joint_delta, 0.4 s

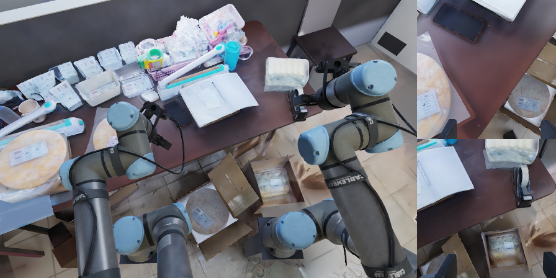R joints -72 -54 -112 -79 83 16, 371 -338 416, 46 0 -89, 0 -100 0, 88. L joints -72 -51 -130 -75 81 49, 328 197 268, 29 -11 -95, -53 -85 -6, 87. Camera -105 16 1074, 47 -1 -88, -3 -100 0

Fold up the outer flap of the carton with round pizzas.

L463488478520509507500
